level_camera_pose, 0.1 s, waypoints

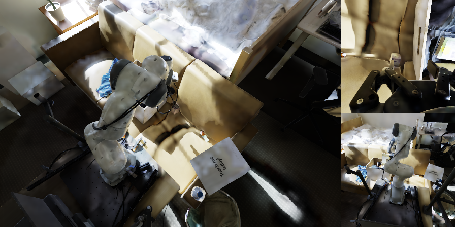R -48 1064 706, -7 100 -7, -76 0 65, 75. Camera 1056, 0 89 45, 100 0 0
R488766426493600493424500565075

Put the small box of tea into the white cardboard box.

R503776414498600501427498568080
